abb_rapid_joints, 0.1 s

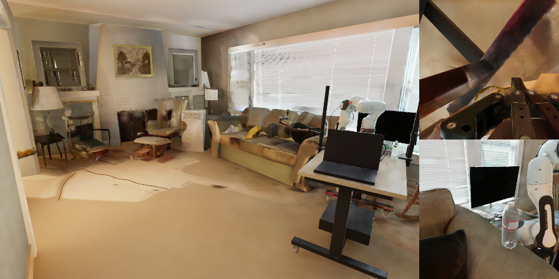R joints 38 78 2 -111 6 159 86, 215 204 -147, -43 -24 -87, 69 54 -49, 0. Camera -2720 -219 770, 77 60 -23, 61 -79 0
MoveAbsJ [38.1,78.2,1.7,-110.8,6.4,159.5,86.1], vmax, fine, tool0;
g_MoveTo 0.0;

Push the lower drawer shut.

MoveAbsJ [46.9,78.4,-4.7,-111.0,6.5,164.7,93.4], vmax, fine, tool0;
